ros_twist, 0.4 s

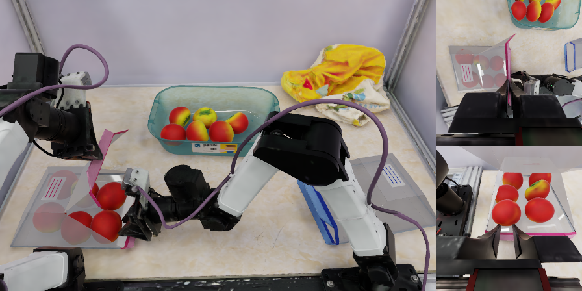R 154 214 47, 10 96 -25, 100 -10 1, 30. L 208 246 222, 59 -27 -76, -13 -96 24, 4. Camera -332 30 750, 72 -4 -69, -6 -100 0

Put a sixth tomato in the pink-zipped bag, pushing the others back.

right_twist: {linear: {x: 0.005, y: 0.023, z: -0.001}, angular: {x: 0.00, y: 0.00, z: 0.00}}
right_gripper: {position: 0.030}
left_twist: {linear: {x: 0.000, y: 0.000, z: 0.000}, angular: {x: 0.00, y: 0.00, z: 0.00}}
left_gripper: {position: 0.000}
